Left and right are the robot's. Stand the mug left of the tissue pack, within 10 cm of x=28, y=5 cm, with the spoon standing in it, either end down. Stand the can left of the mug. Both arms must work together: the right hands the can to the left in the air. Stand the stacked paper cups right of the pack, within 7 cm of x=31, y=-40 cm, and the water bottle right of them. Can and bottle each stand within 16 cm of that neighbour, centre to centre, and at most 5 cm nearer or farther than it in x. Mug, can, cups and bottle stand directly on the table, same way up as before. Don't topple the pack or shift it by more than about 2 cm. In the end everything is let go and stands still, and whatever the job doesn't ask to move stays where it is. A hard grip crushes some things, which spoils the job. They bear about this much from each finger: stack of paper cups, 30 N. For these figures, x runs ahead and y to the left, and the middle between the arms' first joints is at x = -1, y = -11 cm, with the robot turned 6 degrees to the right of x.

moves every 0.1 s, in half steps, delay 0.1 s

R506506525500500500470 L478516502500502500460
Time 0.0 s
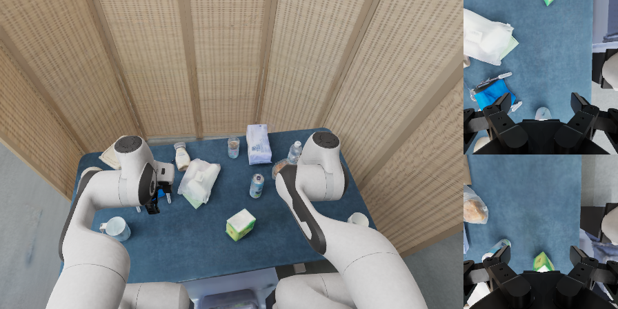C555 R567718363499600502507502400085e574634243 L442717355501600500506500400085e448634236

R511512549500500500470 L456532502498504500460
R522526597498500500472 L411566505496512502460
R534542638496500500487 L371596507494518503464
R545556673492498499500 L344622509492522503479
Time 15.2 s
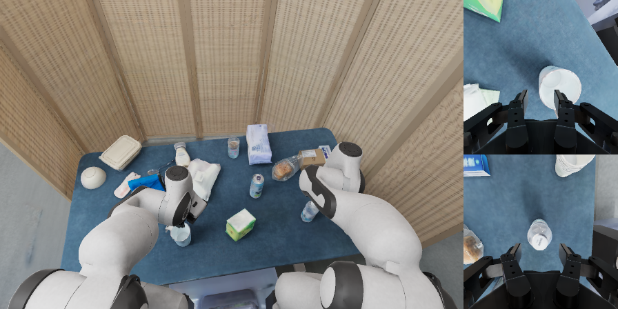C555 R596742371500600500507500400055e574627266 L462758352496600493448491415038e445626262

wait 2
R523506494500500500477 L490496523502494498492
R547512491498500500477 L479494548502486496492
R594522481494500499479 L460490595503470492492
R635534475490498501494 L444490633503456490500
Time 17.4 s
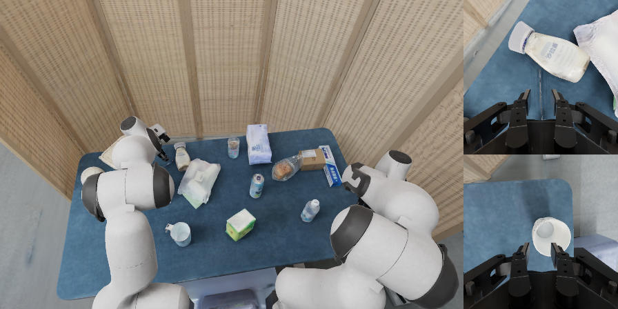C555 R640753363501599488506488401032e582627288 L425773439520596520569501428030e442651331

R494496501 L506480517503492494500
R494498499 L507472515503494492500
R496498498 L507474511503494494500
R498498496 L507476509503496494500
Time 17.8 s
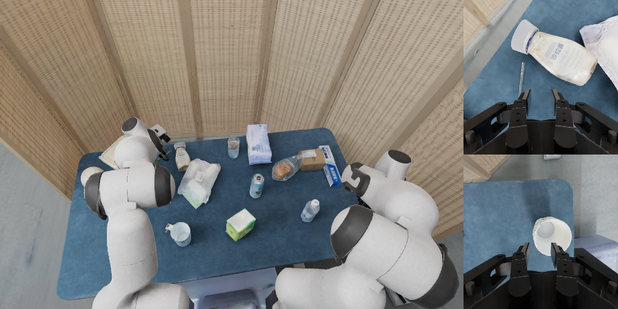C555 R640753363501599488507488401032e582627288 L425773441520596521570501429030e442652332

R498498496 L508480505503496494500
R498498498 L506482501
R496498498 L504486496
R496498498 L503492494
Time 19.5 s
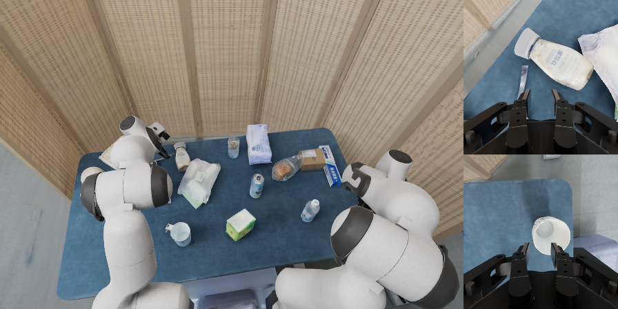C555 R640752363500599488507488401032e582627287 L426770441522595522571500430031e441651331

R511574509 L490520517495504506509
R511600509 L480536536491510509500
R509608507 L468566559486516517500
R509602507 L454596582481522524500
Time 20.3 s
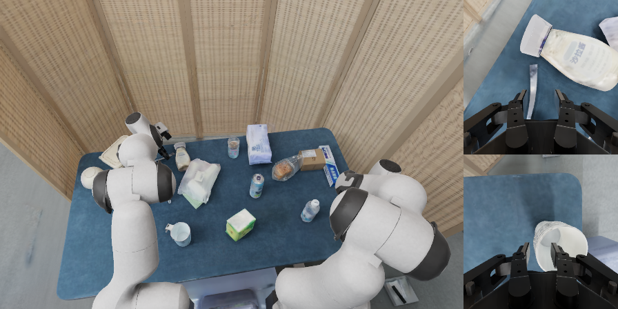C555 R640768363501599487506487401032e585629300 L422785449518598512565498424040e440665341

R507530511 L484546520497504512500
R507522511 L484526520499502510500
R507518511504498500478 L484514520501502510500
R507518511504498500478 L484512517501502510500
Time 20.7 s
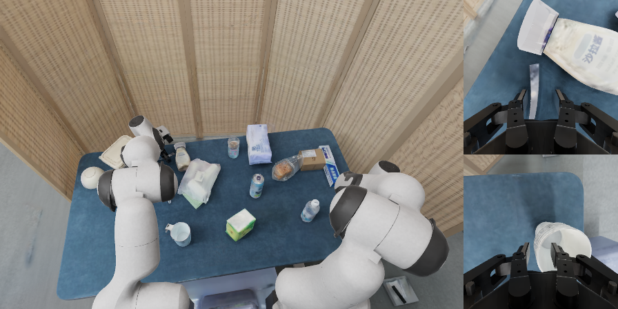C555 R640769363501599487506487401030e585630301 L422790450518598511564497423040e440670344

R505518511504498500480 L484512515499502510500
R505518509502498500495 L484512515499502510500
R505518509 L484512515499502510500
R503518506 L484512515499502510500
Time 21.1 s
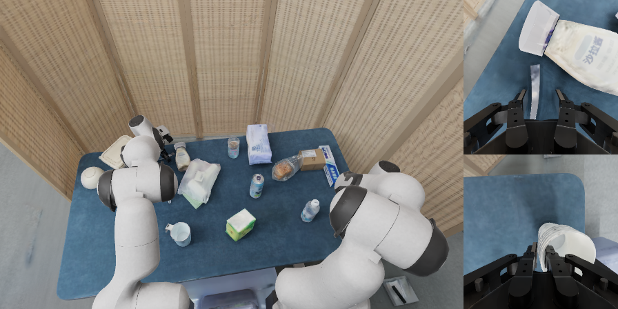C555 R641770364501599488507488401010e585630301 L422789450518598511564497423040e440670344

R504512504 L485512513499502510460
R502504502 L487512513499502508460
R500484500 L491512511499500506462
R500464500 L495510508500500504476
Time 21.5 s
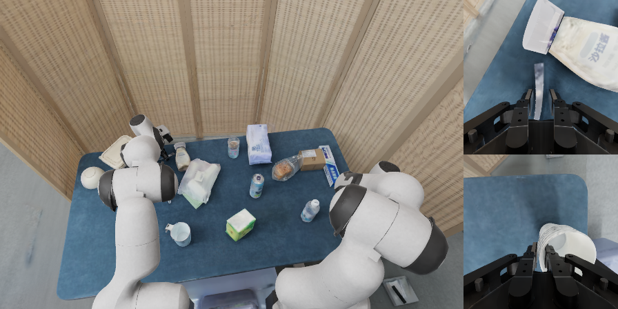C555 R641770364501599489507489401010e585630302 L420790452515598511563500423012e440671345

R500438500 L502510500498500502488
R500412498 L500510496498500502488
R498408496 L501504494498500500488
R499410492 L501500494
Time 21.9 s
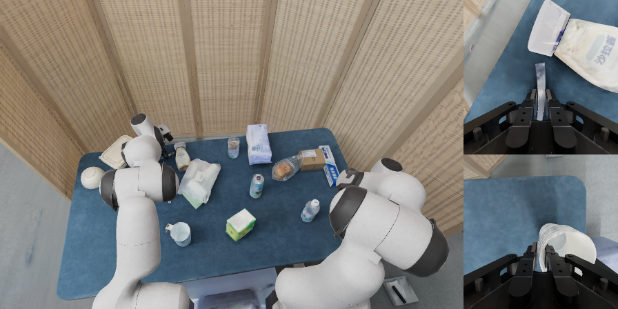C555 R641766365500599489507489401010e585630300 L420790452513598511563500423012e440672345

R497434486 L501478494
R498454484 L501456494
R500470482 L501426494
R500478480 L501398494
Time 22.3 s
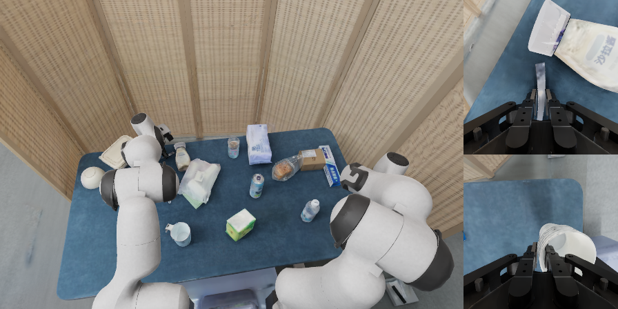C555 R641759366500600490508490401010e584628295 L420788453513599511563500423012e441671345

R502478480 L503392490
R502478482 L503400486
R502478484 L504426482
R499482490 L504454478
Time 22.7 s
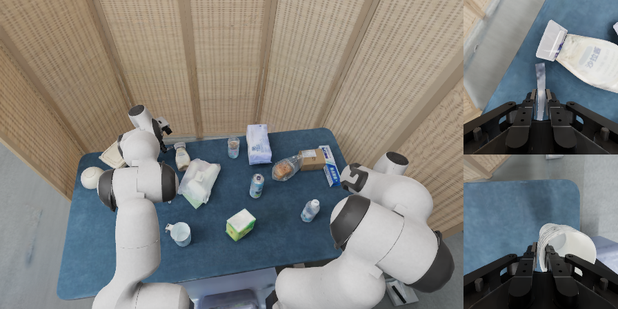C555 R641758365501599488508488401010e583628293 L420777455512599511563501423012e441667343

R499488492 L504472478
R496496496 L506480477
R496504496 L506480479
R496506498 L506480479
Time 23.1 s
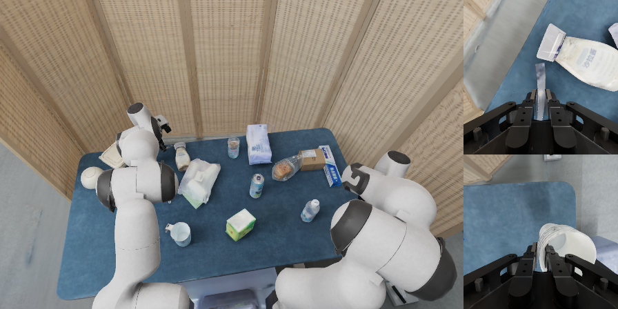C555 R641755364501599489507488401010e583627291 L419776454513599511564501423012e441666342

R500506502 L506478480
R502504504 L506478482
R504502504 L505484488
R503502506 L503492492
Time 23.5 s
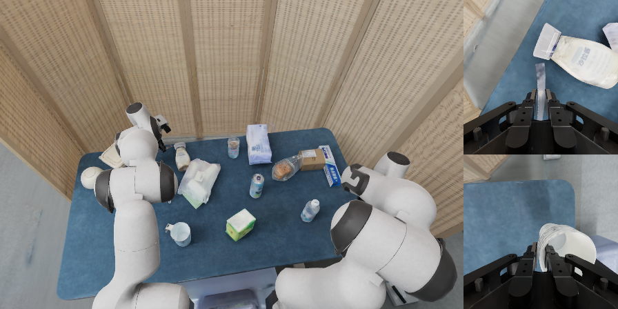C555 R641756363501599488507488401010e583627291 L420774452513599511564500423012e441664341

R503502506
R504502504 L502506502
R504502504 L501508506
R504502504 L499506508
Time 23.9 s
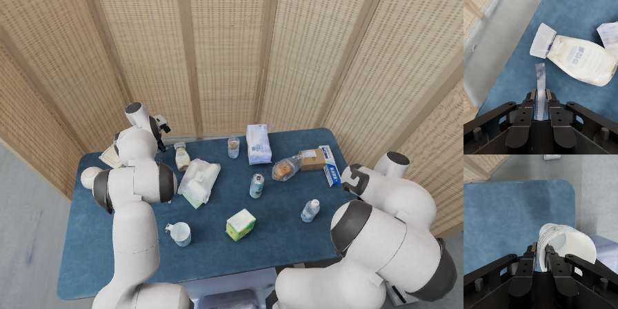C555 R641756364501599488507488401010e583627291 L420773451514599510564499423012e441662340

R504502502 L499504508
L499504510
L497504510
L497504510
L497504510
L497504510
L495504508
L495504506
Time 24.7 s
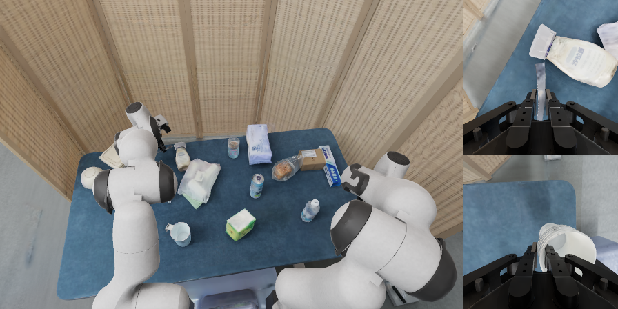C555 R641756364501599489507489401010e583627291 L421773451514599510564499423012e441662340

L496502504
hold
hold
hold
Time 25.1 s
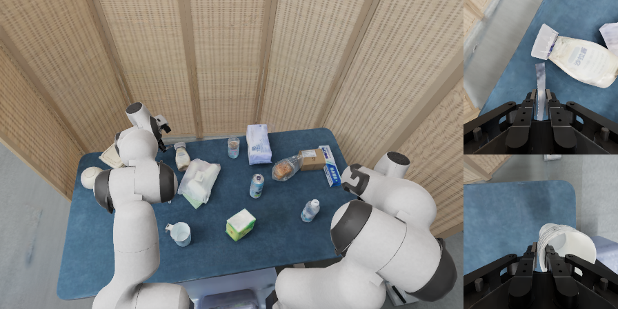C555 R641756364501599489507489401010e583627291 L420773452514599511563500423012e441663341

hold
hold
hold
hold
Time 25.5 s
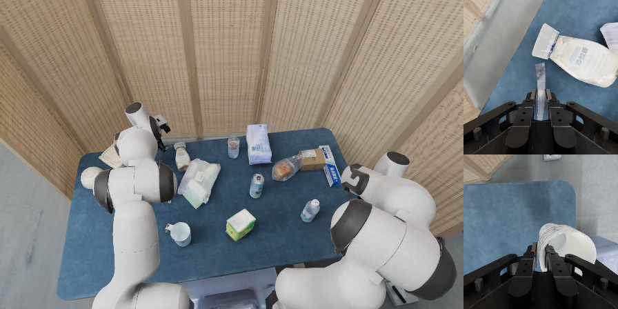C555 R641756364501599488507488401010e583627291 L420773452514598511563500423012e441663340

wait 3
R477490490 L502476496
R456482479 L502452496
R411462467 L506406482
R368440453 L511364467
R330420449 L523340434498500496490
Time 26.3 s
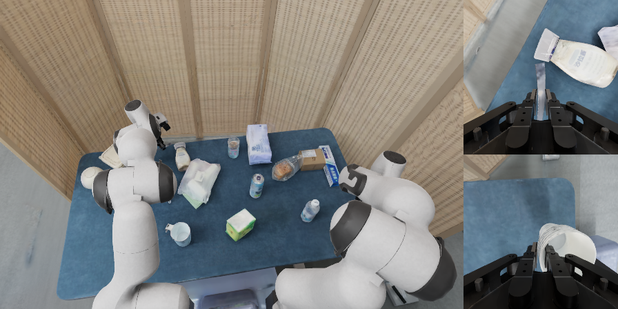C555 R635755363502599486506486401010e581627286 L420766453514598512562501422012e441659337

R310408449506500503500 L532334403499500492490
R303410456508498501500 L546356362504504480490
R305418462508498501500 L559384333507512469490
R305440476506500501500 L573418310511518455490
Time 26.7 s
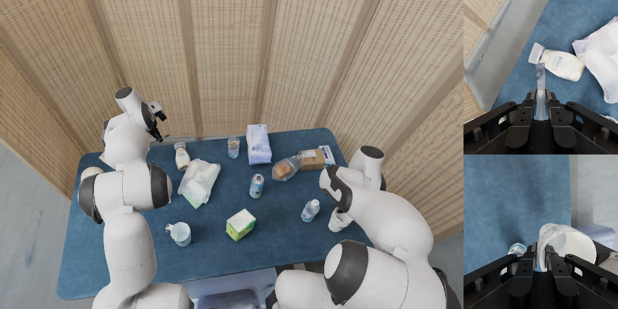C555 R612745361501599486507486401010e576626271 L423744445518597514560500420012e441647326

R304460490 L582442301514522443490
R314500509 L580462299518524438490
R327530523 L580472301521526436490
R363578539 L580480305523526434490
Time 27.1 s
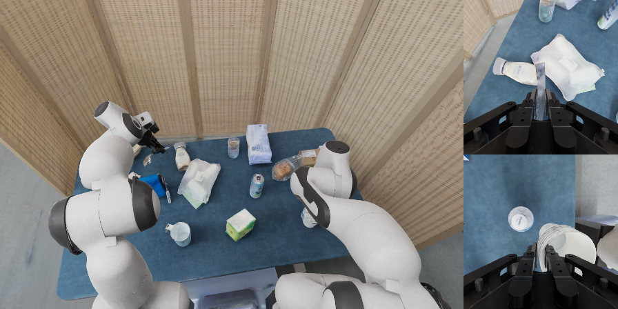C555 R580740363502599489508489401010e573628263 L434735417548586516545491411012e440633304

R394618554 L583484311525526432490
R436642554496504504500 L583486317525526430490
R463650551494504503500 L580488323525524430490
R482626538494504503500 L578488327525522430490
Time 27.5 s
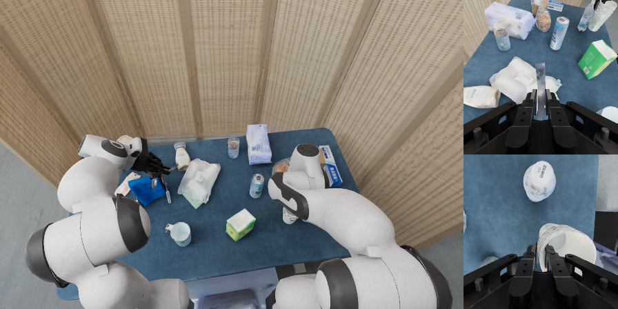C555 R568753370503600492508491401010e572626275 L443735393573567513528488405012e439629293

R489598529494504503500 L577486333527520432490
R490566519496504504500 L577484337524516436490
R491544513498504504500 L574480343524514440490
R491522507 L568474364519510448490
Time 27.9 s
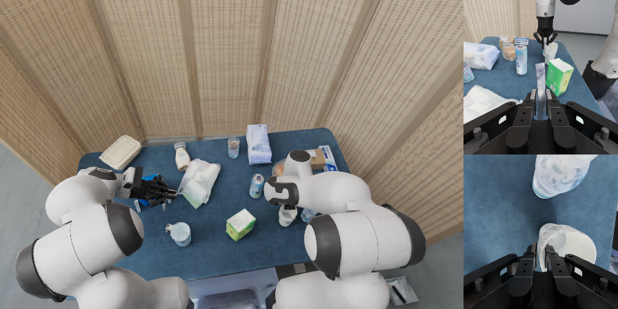C555 R568769374503599488509488401010e571627294 L453736367592540505509492401012e437628288

R490508503502504504500 L560472381517506455490
R490506495500504504500 L545470412513502469490
R490506495500504504500 L535472431510500477490
R490506495500504504526 L521472456507498487490
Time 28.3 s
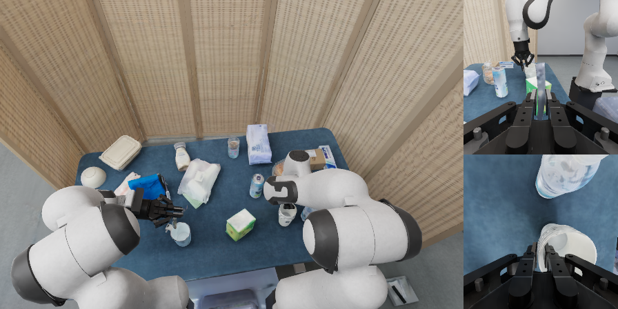C555 R567770375503599489509488401010e571628297 L461735349598519501501498400012e436628287

R490506495500504504526 L513474471505496490490
R492506495500504502524 L506476482505496494490
R496506496500502502512 L505478486505496494490
R500478496 L503482486503496494490
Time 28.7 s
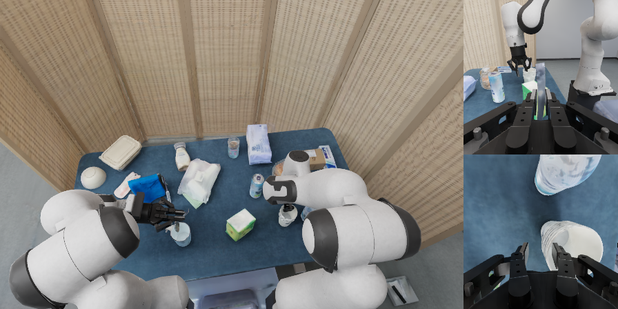C555 R566771375501599488507488401036e570628297 L462734348598518501501499400012e436627285

R502450496 L503482486503496494490
R504420496 L503486488
R504392496 L505490492
R491384507504500500500 L504494496
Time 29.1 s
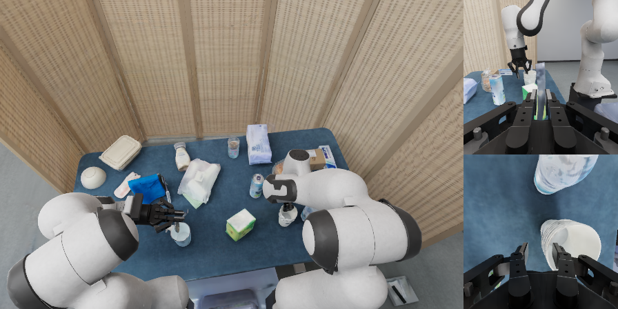C555 R566767375501599487506487401036e570627294 L463732346599516503503500400012e436627283

R480388514 L504498500
R447402543508500501540
R419416568510500499540 L500502504
R392432592510500499540 L500504504
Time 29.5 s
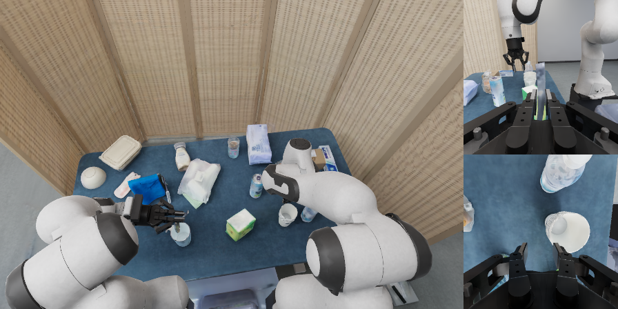C555 R561754382500600493507493400050e570626288 L463731345599515503503501400012e437627281

R377446606510500499535 L500504504
R385470603506500501523 L500504504
R400490598504500500512 L500504504
R430504579 L500504504
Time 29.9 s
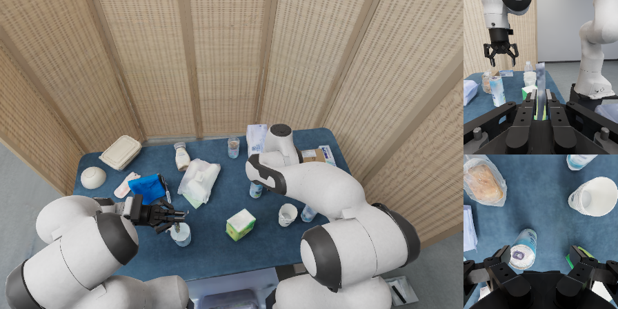C555 R544747394500600500507500400084e568627292 L463731345599515503503501400012e437627281

R453510566 L500504504
R477504544 L500504504
R493498527 L500504504
R501490514 L498504504
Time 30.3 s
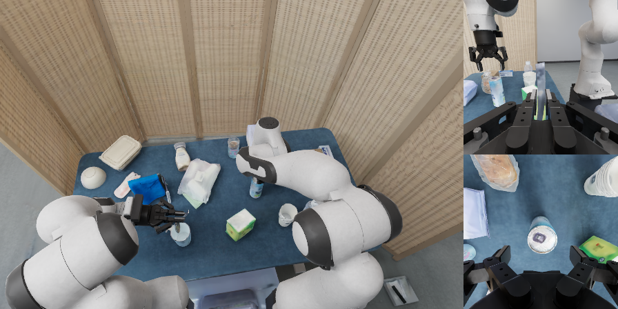C555 R536749403498600499507499400085e565629302 L463731345599515503503501400012e437627281

R505486509 L498504504
R505484507 L498504504
R505484507 L498504504
R506486505 L500504504
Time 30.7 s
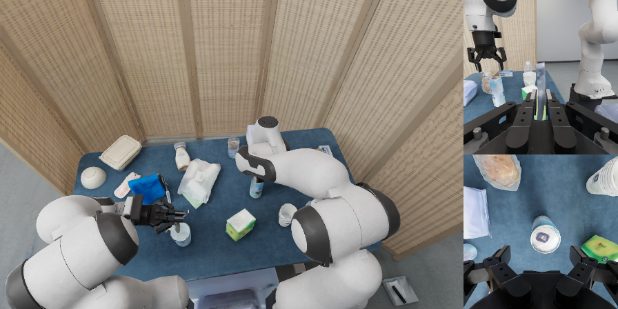C555 R535749404498600499506500400085e565629303 L463731346599515503503501400012e437627282

R508490501 L500502502
R508492497
R508496497
R508496497
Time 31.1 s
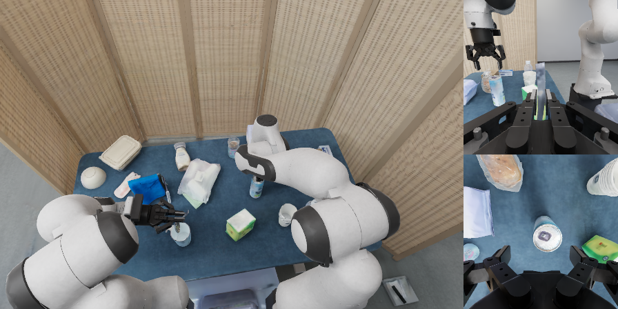C555 R535748404500600499507499400085e565629303 L463732346599516503503500400012e436627282

R506498497
R502496496
R500496496
R500496496
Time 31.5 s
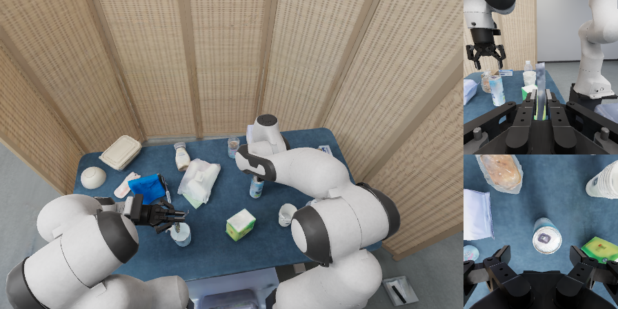C555 R536748404500600499507499400085e565629303 L463732346599516503503500400012e436627282

R500496498
R500496498
hold
hold
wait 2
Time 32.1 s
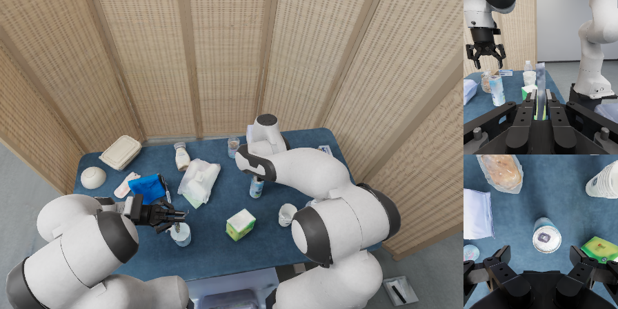C555 R536747404500600499507499400085e565629303 L463732346599516503503500400012e436627282

R500502498
R500502498
R503520486 L500526502
R509536475 L500552502
R508558477 L500584502
R506574484 L502610500
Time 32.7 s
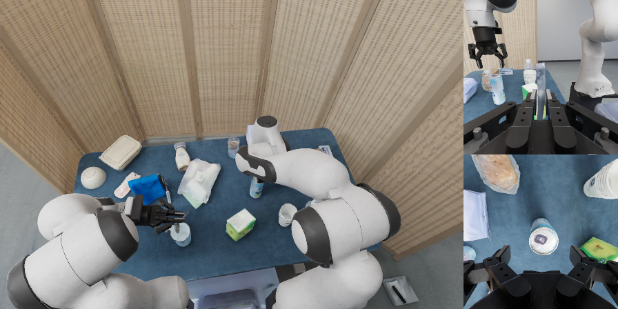C555 R537750402501600498507498400085e565629303 L463734346599516503503500400012e436628285

R502574496 L504622500
R499572506 L502626502
R497566514 L502612504
R496560518 L501596506
